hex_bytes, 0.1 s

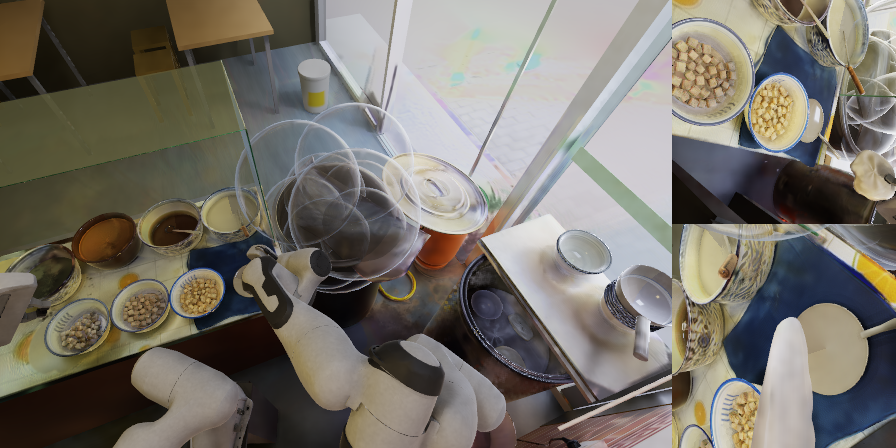R -196 970 484, -60 75 28, 67 67 -32, 12. L -685 806 300, 58 74 34, 57 -67 49, 11. Camera 1219, 1 83 56, 100 -1 0

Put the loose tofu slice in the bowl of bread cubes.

7907A08787FA7F17FCD5E800800800800800800D46
